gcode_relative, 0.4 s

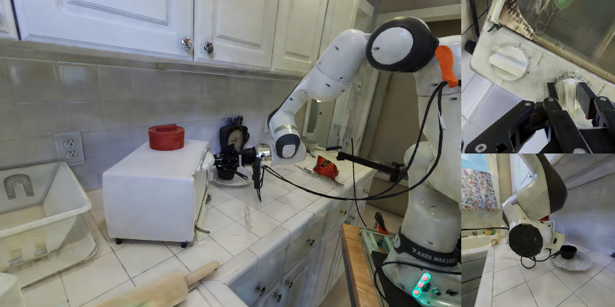R 661 -105 135, 93 34 -15, -3 46 89, 29. Camera 348 647 435, 29 -90 -31, -94 -33 6

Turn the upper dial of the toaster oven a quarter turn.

G91 G1 X0.0 Y1.0 Z0.0 A0.0 B-0.5 C0.3 S16.7
